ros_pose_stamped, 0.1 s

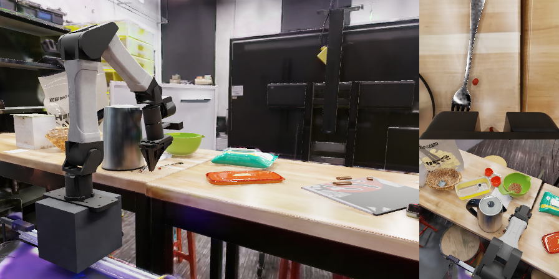R 263 -15 24, 22 -1 -98, -6 -100 0, 3. Camera -469 -600 252, 88 45 -14, 46 -89 2
pose: {position: {x: 0.2626, y: -0.0147, z: 0.0240}, orientation: {x: 0.994, y: -0.030, z: 0.109, w: 0.002}}
gripper: {position: 0.0034}

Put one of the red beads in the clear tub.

pose: {position: {x: 0.2617, y: -0.0165, z: 0.0497}, orientation: {x: 0.993, y: -0.030, z: 0.116, w: 0.002}}
gripper: {position: 0.0010}
